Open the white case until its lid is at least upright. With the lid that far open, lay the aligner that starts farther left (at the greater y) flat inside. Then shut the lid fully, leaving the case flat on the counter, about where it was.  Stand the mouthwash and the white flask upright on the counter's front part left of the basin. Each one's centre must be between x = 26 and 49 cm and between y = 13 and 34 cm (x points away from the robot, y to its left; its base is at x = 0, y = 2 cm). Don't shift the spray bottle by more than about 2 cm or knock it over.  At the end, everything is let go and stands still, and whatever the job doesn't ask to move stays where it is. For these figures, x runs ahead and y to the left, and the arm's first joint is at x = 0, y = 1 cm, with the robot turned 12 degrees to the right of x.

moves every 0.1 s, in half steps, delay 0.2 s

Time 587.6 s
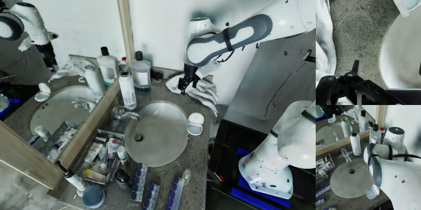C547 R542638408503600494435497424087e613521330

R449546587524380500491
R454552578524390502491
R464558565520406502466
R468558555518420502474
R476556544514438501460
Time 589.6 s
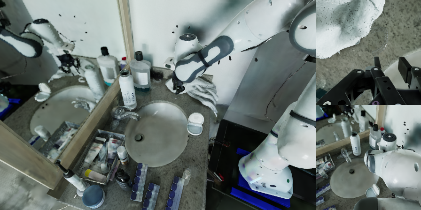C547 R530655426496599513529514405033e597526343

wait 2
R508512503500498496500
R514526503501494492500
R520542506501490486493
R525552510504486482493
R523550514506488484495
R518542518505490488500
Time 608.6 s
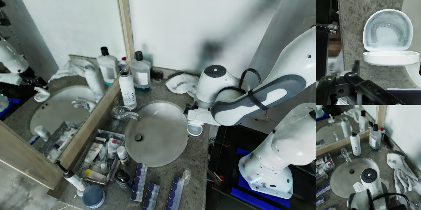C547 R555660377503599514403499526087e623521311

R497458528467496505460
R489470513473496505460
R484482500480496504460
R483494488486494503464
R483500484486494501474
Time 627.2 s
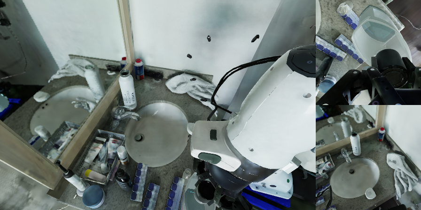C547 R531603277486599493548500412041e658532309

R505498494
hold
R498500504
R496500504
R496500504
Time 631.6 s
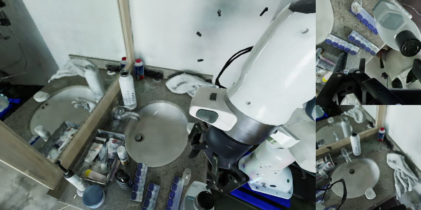C547 R526594293481598492531499405072e658532306

R447492688504560482500
R444492685504560484500
R438494685504560484500
R432494684504560484500
R424498683503556486500
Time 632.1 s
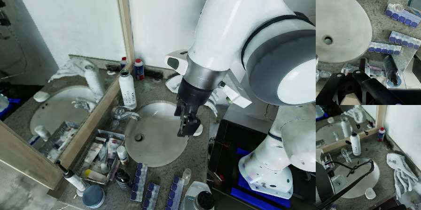C547 R516593326484599498495498400072e645527304

R416502685501554486500
R412506684501540488500
R408508684501528488500
R402512683501520488508
R400514683501516488508
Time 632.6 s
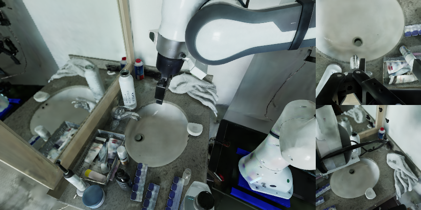C547 R503594357488599502468498405072e624522312

R394516683501514488506
R394520684501512488500
R398520677499510486500
R407520670499510486500
R428516640500508484500
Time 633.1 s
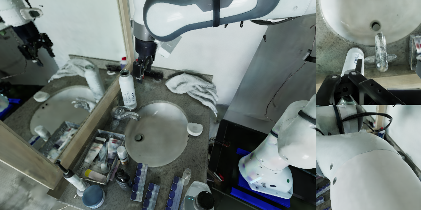C547 R485596386489599502461498408079e601523330

R447512613499506486500
R472506576501504486500
R491500549501502488500
R507496533503502488500
R516494526503500488500
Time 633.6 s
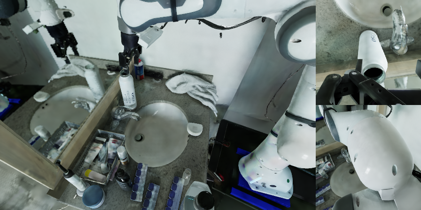C547 R473599403491600501458497409079e585531343

R520496522503500488500
R522500522503500488500
R516504518503502490500
R511506513501502494500
R505506509
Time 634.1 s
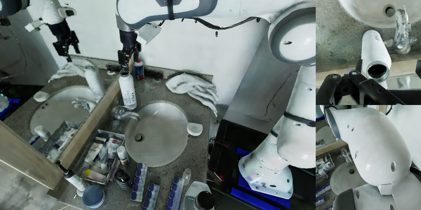C547 R474598405494600502458499409079e583532345

R504502504
hold
hold
hold
hold
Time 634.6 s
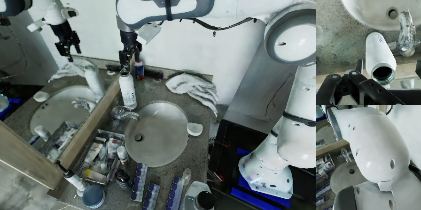C547 R475599406496600502458500409079e582533346

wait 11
R502502496
R502502496
R502504496
R490512503503500506500
R477520508507500513500
R454534520512500525500
R439548528517500534500
R443552527515500534500
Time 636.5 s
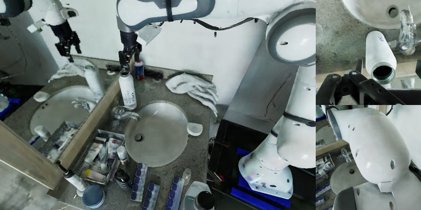C547 R472600407492600504458500409079e583532345

R456552522511500529500
R468544515506500519500
R475536512503500512500
R477532508501500510500
R475532510501500508500
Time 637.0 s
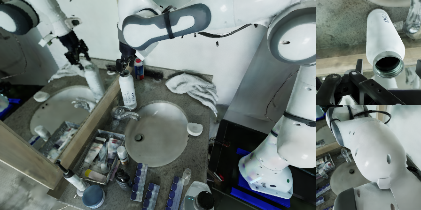C547 R465610411479597511458501409079e583532345

R475526510501500508500
R477518510499500506500
R477510510499500506500
R479506510501500506500
R479504510501500506460
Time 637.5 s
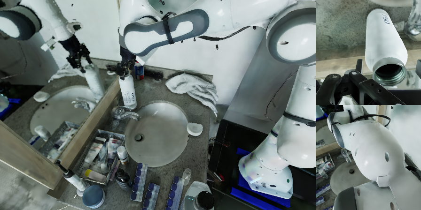C547 R465614411478597511458501409079e583532345

R479504510501500506460
R481504508499500506460
R485504507500500504460
R489502505500500504470
R492498503498500502480
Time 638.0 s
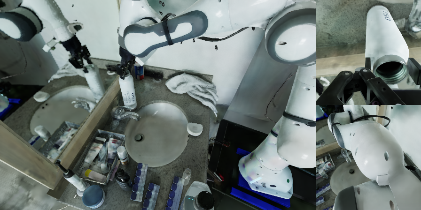C547 R463614412476596512458501409048e583533346

R494498501498500502480
R494498501498500502480
R498482500
R500466500
R518434498
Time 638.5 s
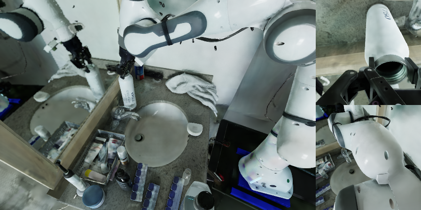C547 R462614412475596511457500410048e583533346

R538402498
R584380486500494496490
R625368474500490496490
R658380449500484496490
R682400425501478494490
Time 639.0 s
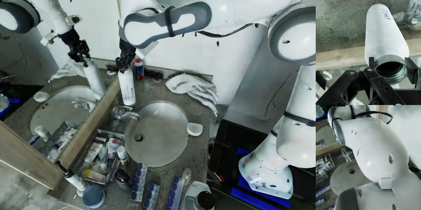C547 R466602413473596511457499410048e588530342

R682430387503476494490
R673452358503474494490
R647472330503474494490
R629484314502474496490
R604492303502472496490
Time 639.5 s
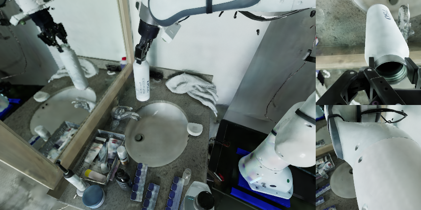C547 R489587398473596508470499405048e607522327

R588498300502472498490
R576502302502472498490
R569504306502472498490
R563508311502474498490
R558510315502474498490
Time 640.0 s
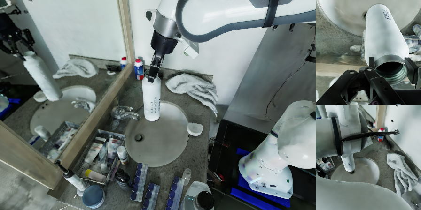C547 R498586363472596503486499401048e626522311

R554522320502480498490
R551534324502486498490
R549554344502492498490
R543568366
R533574405
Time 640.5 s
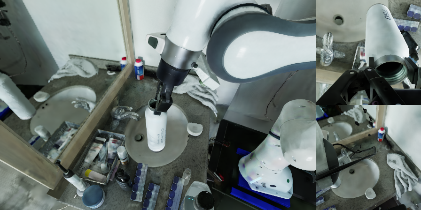C547 R503591327474596498501498400048e638525303

R526574436504504504490
R521564468504504504490
R517554486504504504490
R516532498502504504490
R512514499
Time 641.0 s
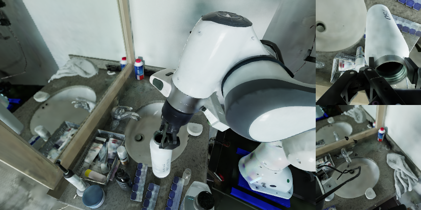C547 R506605313474597499502499400048e642526301

R510502499
R510496499
R510496499
R510496499
R510496499
